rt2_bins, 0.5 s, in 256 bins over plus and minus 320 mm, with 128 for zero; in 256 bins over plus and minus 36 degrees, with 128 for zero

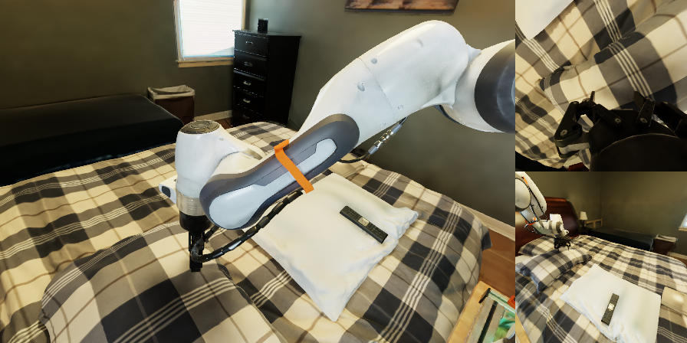R 591 381 243, 4 5 -100, -89 46 -1, 88. Camera 192 553 758, 64 -56 -53, -63 -78 7

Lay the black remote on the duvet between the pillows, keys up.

0 119 71 124 133 123 81 0
